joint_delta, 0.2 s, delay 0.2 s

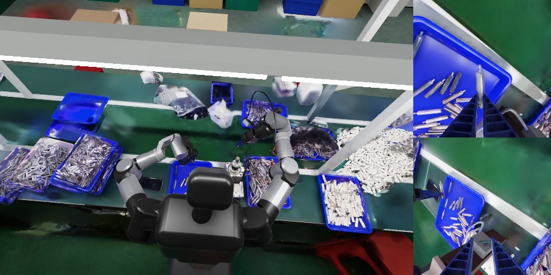R joints -84 -53 51 -42 -115 95 -106, 482 -185 256, -1 62 -79, 42 -71 -56, 26. L joints -62 48 -45 -105 66 85 -12, 414 80 143, 23 -20 -95, 60 -75 29, 10. Camera -183 -10 1378, 53 1 -85, 6 -100 3

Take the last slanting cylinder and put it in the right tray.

R503499497448497480538501 L500466519425438399535490
